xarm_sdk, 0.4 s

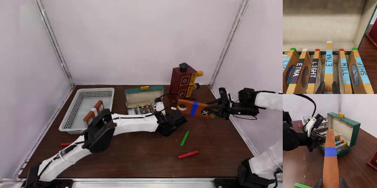R 297 -318 188, 32 92 -22, 94 -33 -1, 21. L 353 -74 87, 92 17 -35, 18 -98 -1, 12. Camera -176 10 659, 77 0 -63, 0 -100 0
right.set_servo_cartesian([296.7, -317.9, 187.9, -178.1, -77.3, 68.7])
right.set_gripper_position(189)
left.set_servo_cartesian([352.8, -73.8, 86.7, -179.0, -69.3, 9.4])
left.set_gripper_position(107)

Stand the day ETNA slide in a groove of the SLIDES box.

right.set_gripper_position(0)
left.set_servo_cartesian([349.3, -73.9, 82.0, -179.6, -70.7, 10.0])
left.set_gripper_position(0)
